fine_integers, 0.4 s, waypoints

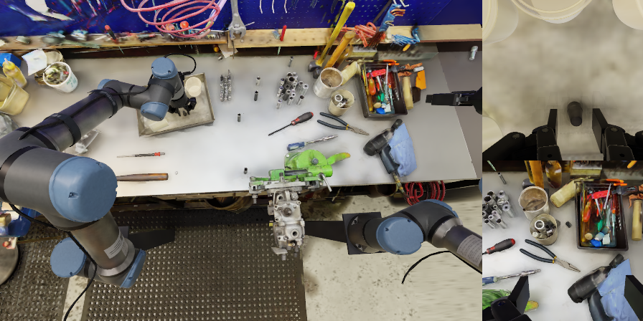R 371 -574 424, 51 2 -86, 3 -100 -1, 88. L 557 215 30, 0 1 -100, 16 -99 -1, 35. Camera 74 10 985, 25 -4 -97, -6 -100 2
37115,-57379,42426,-30144,-331,-8180,8758,55674,21497,3002,-31260,-2551,18,3450

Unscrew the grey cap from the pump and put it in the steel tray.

37117,-57379,42424,-30145,-331,-8179,8760,55874,21477,5983,-31265,-2552,0,4196
